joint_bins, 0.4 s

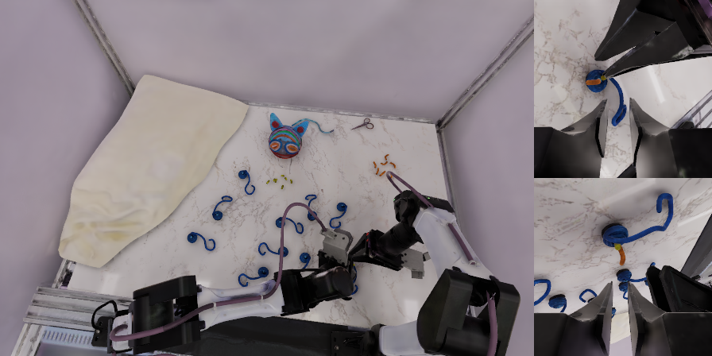R joints -11 97 62 -75 -14 94, 220 -267 74, -28 31 -91, -91 22 36, 15. L joints -75 123 83 5 -20 -51, 179 -243 77, 53 -66 -54, -40 -75 52, 22. Camera 54 -30 864, 44 2 -90, 6 -100 1

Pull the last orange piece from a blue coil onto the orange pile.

131 131 123 137 127 130 47 128 134 130 133 128 128 64
